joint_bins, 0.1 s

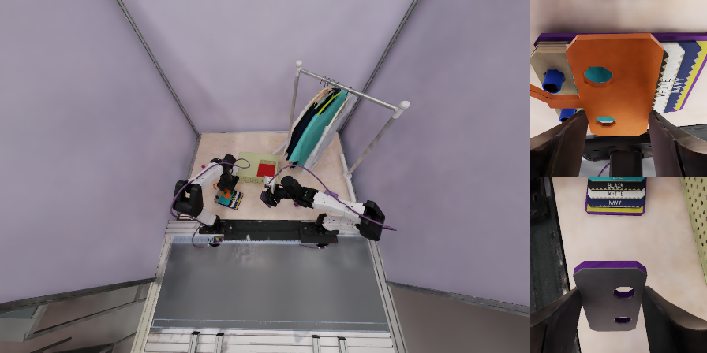R joints 58 63 38 -4 -17 -5, 137 7 167, 18 87 -45, 97 -24 -9, 54. L joints -17 89 60 -61 -2 0, 213 249 72, -1 4 -100, -30 -95 -4, 54. Camera -164 -15 962, 47 3 -88, 1 -100 -3

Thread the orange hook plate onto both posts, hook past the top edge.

119 131 118 165 113 126 112 128 128 128 128 128 128 111
